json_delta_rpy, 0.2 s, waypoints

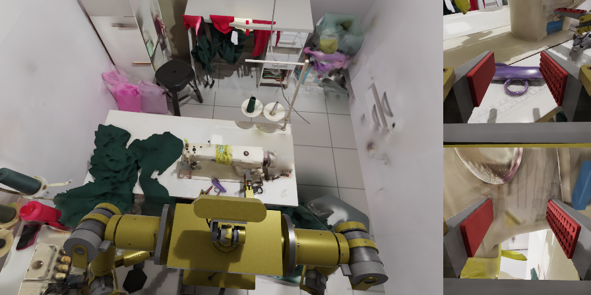R 373 -106 101, 99 10 -9, -9 0 -100, 54. L 273 65 69, 79 -49 -36, -53 -85 0, 46. Camera -40 21 1326, 42 2 -91, 8 -100 1

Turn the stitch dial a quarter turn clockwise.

{"right": {"position": {"x": 2.5, "y": -2.2, "z": -5.0}, "rotation": {"roll": -0.4, "pitch": 0.7, "yaw": -0.1}, "grip": 0.68}, "left": {"position": {"x": -0.1, "y": 0.4, "z": -0.9}, "rotation": {"roll": -0.4, "pitch": 0.2, "yaw": -0.5}, "grip": 0.57}}
